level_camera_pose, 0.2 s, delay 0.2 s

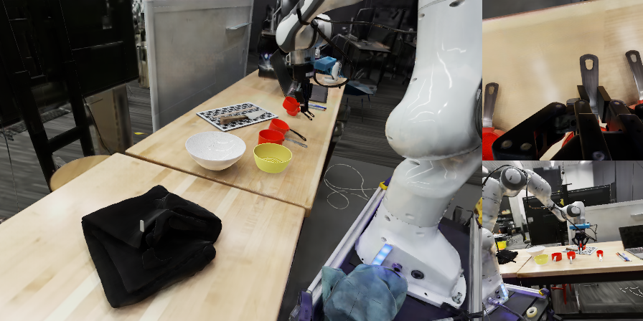R 278 376 1025, 22 97 -13, -54 1 -84, 15. Camera 469, 4 53 85, 100 -8 0
R569594506522597487446501416015

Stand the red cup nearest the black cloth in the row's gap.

R570605516524597491462500407000
